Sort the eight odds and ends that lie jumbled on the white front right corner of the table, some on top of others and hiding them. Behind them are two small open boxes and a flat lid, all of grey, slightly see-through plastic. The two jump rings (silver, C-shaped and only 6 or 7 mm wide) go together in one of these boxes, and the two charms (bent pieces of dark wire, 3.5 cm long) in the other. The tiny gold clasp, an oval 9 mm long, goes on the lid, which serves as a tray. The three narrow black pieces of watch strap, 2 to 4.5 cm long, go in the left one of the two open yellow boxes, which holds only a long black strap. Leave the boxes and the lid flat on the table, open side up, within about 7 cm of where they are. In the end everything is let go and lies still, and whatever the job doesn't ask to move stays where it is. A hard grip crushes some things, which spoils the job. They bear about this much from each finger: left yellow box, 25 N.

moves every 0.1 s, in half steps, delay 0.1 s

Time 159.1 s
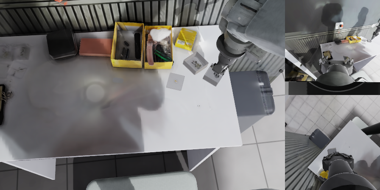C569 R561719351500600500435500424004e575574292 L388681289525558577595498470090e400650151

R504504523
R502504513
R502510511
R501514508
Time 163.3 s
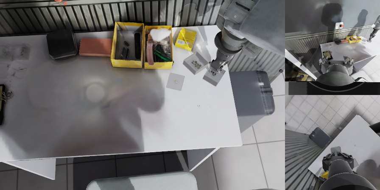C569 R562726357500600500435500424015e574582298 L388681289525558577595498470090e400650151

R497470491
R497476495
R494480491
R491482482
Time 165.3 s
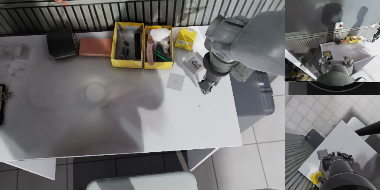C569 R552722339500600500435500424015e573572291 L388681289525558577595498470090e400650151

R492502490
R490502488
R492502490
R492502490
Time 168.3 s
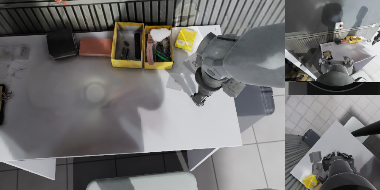C569 R547727331500600500435500424015e573572291 L388681289525558577595498470090e400650151

R505508495e513508504
R505508497e515508505
R501510496
R501510496
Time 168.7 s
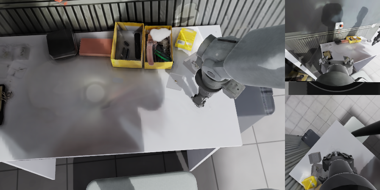C569 R547729330500600500435500424015e574574292 L388681289525558577595498470090e400650151

R500506498
hold
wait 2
R500504500500500500495
R500504500500500500495
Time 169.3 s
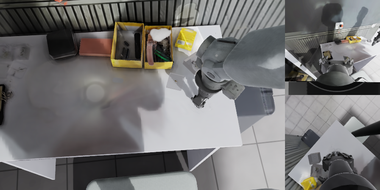C569 R547729330500600500435500424014e574574292 L388681289525558577595498470090e400650151

R500504498500500500492
R499504496500500502494
R499496496498500502495
R501486496498500500495
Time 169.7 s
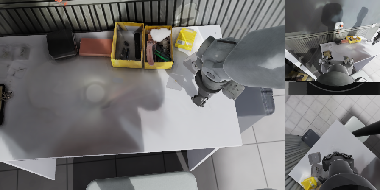C569 R547730330500600500435500424005e574574292 L388681289525558577595498470090e400650151

R502476500500500500495
R501470504
R501480504502500500504
R503492505
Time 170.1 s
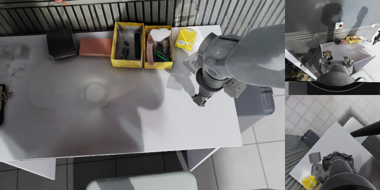C569 R547726330500600499435499424005e575572291 L388681289525558577595498470090e400650151

R504498501
R504498503
R504498503
R503496505
R502498502
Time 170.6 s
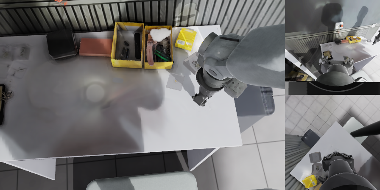C569 R547726330500600500435500424005e575572290 L388681289525558577595498470090e400650151

hold
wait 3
R506496511
R511492520
R514490527
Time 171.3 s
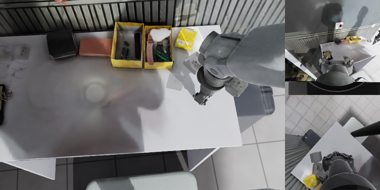C569 R548725331500600500435500424005e575572290 L388681289525558577595498470090e400650151

R514490527
R514490527
R514490525e487498502
R509494518e483498503
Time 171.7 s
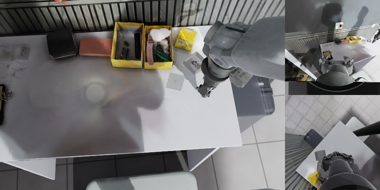C569 R550723336499600500435500424005e576572290 L388681289525558577595498470090e400650151

R511494520
R512492522
R516494525
R514494525
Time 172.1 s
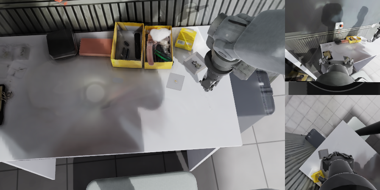C569 R553721341500600500435500424005e575572290 L388681289525558577595498470090e400650151

R514494525
R514494525
R514498523e490506508
R514498525e490508508
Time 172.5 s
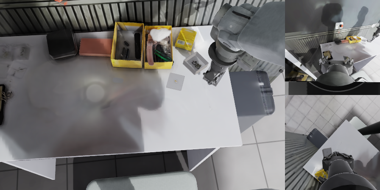C569 R555719346499600500435500424005e575573291 L388681289525558577595498470090e400650151

R513498520
R513500520
R513502520
R515502521
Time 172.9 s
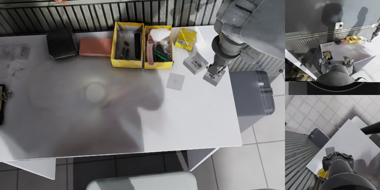C569 R558719350499600500435500424005e574574292 L388681289525558577595498470090e400650151

R509502516
R508508512
R508512512
R508514512
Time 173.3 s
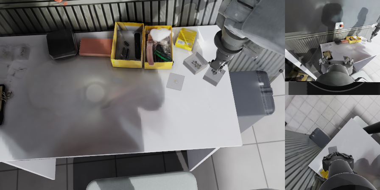C569 R560719354500600500435500424005e574576294 L388681289525558577595498470090e400650151

R506512511
R503510505
R502510500
R502514500
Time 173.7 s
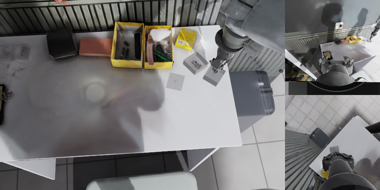C569 R561721356500600500435500424005e574578295 L388681289525558577595498470090e400650151

R502514500
R502514500
R500512500
R500512500
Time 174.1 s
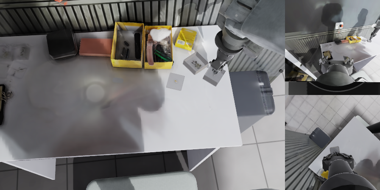C569 R561723356500600500435500424005e574579296 L388681289525558577595498470090e400650151

R498512502
R498510502
R498510500
R498510500
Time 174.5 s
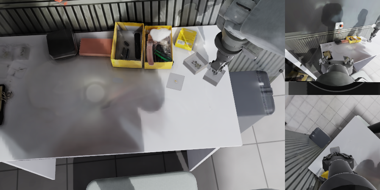C569 R561725356500600500435500424005e574580297 L388681289525558577595498470090e400650151

R496512499
R496512499
R496512499
R498512500
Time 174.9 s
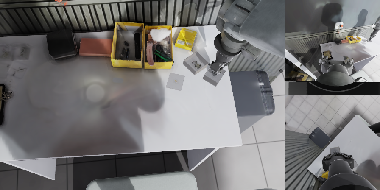C569 R561726356500600500435500424005e574581298 L388681289525558577595498470090e400650151

R498510500
R496506499
R496502501
hold
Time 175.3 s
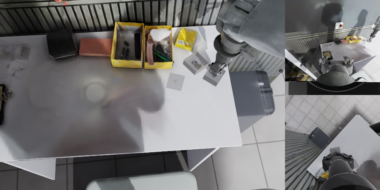C569 R561728356500600500435500424005e574582298 L388681289525558577595498470090e400650151

hold
R496502497
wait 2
R500502500500500500514
R500500500500500500513
R500500500500500500510
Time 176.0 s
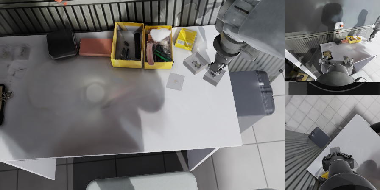C569 R561728356500600500435500424011e574582299 L388681289525558577595498470090e400650151

hold
hold
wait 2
R500488500
R500476500
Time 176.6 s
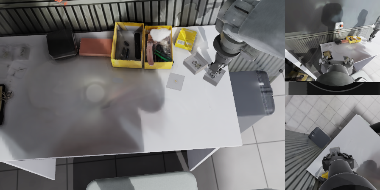C569 R561728356500600500435500424017e574582298 L388681289525558577595498470090e400650151

R500468502
R502472502
R504474501
R504472499
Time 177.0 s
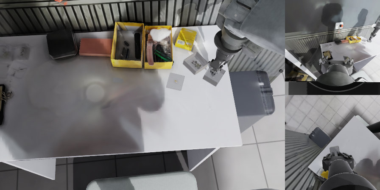C569 R560723356499600500435499424017e574579296 L388681289525558577595498470090e400650151

R504468501
R504466503
R504468503
R504468501
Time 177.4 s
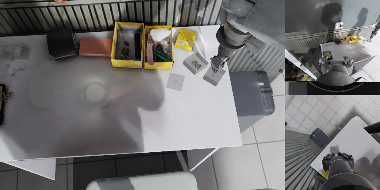C569 R561717356499600500435499424017e574576294 L388681289525558577595498470090e400650151

R504476501
R504488501
R502496500
hold
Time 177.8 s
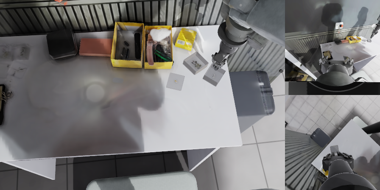C569 R561713356499600500435500424017e574574292 L388681289525558577595498470090e400650151

hold
hold
hold
hold
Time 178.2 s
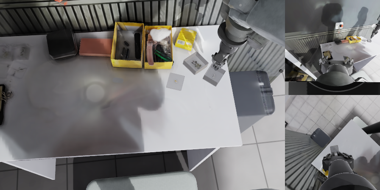C569 R561713356499600500435500424017e574574292 L388681289525558577595498470090e400650151

hold
hold
hold
hold
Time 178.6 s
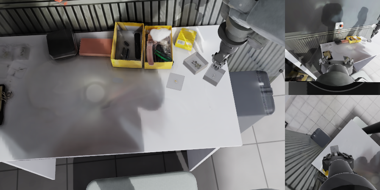C569 R561713356500600500435500424017e574574292 L388681289525558577595498470090e400650151

hold
hold
hold
hold
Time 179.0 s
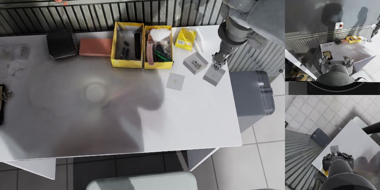C569 R561713356500600500435500424017e574574292 L388681289525558577595498470090e400650151

done
